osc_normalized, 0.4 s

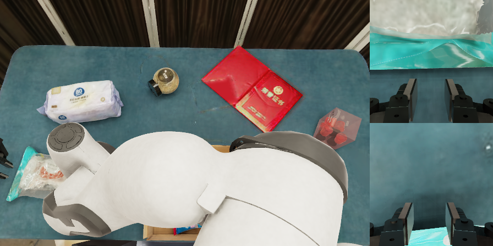R 244 275 56, -16 16 -97, -98 9 18, 30. L 273 550 55, -18 -12 -98, -98 9 16, 26. Camera 160 -12 849, 35 1 -94, 5 -100 0

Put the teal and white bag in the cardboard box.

[-0.002, 0.003, -0.075, 0.000, 0.000, 0.000, 0.29, 0.001, 0.004, -0.070, 0.000, 0.000, 0.000, 0.39]
